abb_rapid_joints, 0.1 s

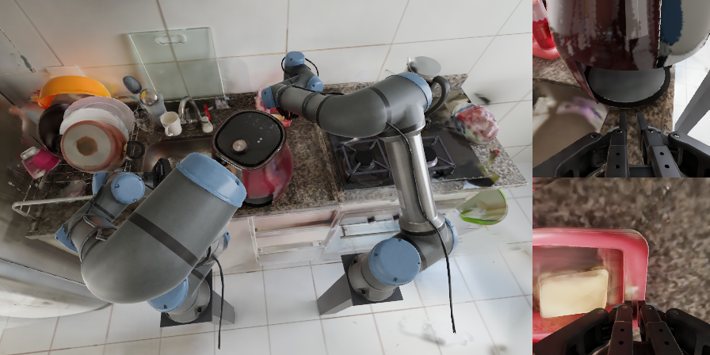R joints -67 -135 -74 -64 94 43, 714 -131 18, -8 3 -100, -36 -93 0, 6. L joints -38 -76 -142 -91 48 139, 345 244 134, 24 -77 -59, -96 -29 -1, 13. Camera -148 41 968, 51 -3 -86, -10 -99 -2
T_ROB_R: MoveAbsJ [-67.4,-134.8,-74.2,-64.2,93.7,43.1], vmax, fine, tool0;
T_ROB_R: g_MoveTo 6.3;
T_ROB_L: MoveAbsJ [-38.3,-76.2,-141.6,-90.6,48.1,139.3], vmax, fine, tool0;
T_ROB_L: g_MoveTo 12.8;

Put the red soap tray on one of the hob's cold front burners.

T_ROB_R: MoveAbsJ [-67.9,-133.8,-74.4,-64.3,95.5,42.4], vmax, fine, tool0;
T_ROB_R: g_MoveTo 0.3;
T_ROB_L: g_MoveTo 12.5;
